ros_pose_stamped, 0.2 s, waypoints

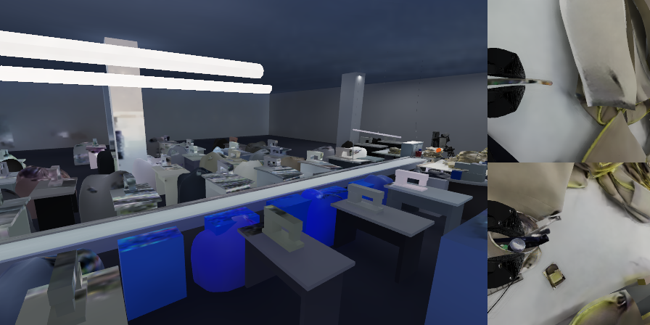R 567 -402 142, 36 -56 -74, -93 -24 -27, 24. L 234 271 49, 69 -25 -68, -34 -94 0, 8. Camera 5517 -7418 1355, -95 23 -21, 23 97 0
right_pose: {position: {x: 0.5667, y: -0.4024, z: 0.1424}, orientation: {x: 0.710, y: -0.607, z: 0.342, w: 0.104}}
right_gripper: {position: 0.0237}
left_pose: {position: {x: 0.2336, y: 0.2708, z: 0.0495}, orientation: {x: 0.902, y: -0.160, z: 0.395, w: 0.069}}
left_gripper: {position: 0.0077}

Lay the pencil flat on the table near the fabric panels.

right_pose: {position: {x: 0.5762, y: -0.4105, z: 0.1374}, orientation: {x: 0.711, y: -0.609, z: 0.334, w: 0.110}}
right_gripper: {position: 0.0188}
left_pose: {position: {x: 0.2377, y: 0.2677, z: 0.0352}, orientation: {x: 0.902, y: -0.159, z: 0.395, w: 0.070}}
left_gripper: {position: 0.0000}
